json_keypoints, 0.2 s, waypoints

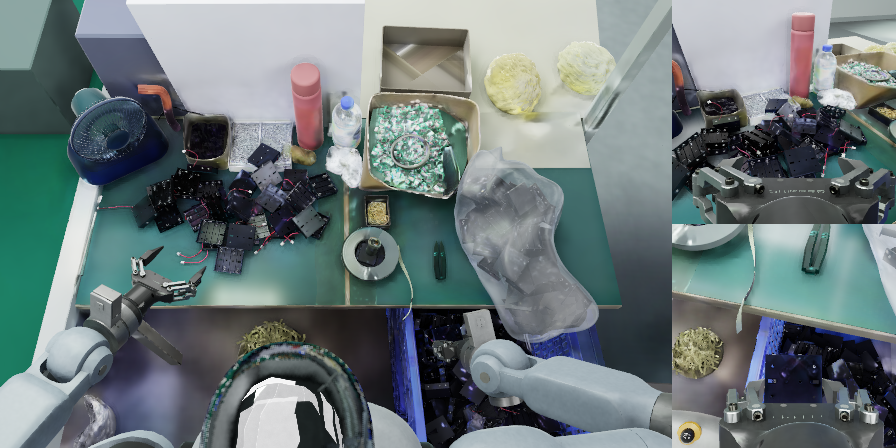R 302 -283 2, 38 10 -92, 22 -97 -2, 62. L 431 280 173, 80 -38 -47, -43 -90 0, 102. Camera -2 -41 1236, 43 1 -90, 0 -100 -1
{"right": {"points": [255.5, -295.5, 112.0, 292.5, -243.1, 2.5, 310.7, -323.3, 1.2]}, "left": {"points": [335.6, 325.2, 229.2, 404.9, 224.4, 172.9, 457.6, 334.7, 172.9]}}

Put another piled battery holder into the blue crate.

{"right": {"points": [255.3, -321.0, 51.6, 298.0, -287.9, -57.6, 308.2, -328.0, -57.9]}, "left": {"points": [335.5, 325.3, 229.0, 404.7, 224.0, 172.8, 457.7, 335.2, 172.8]}}
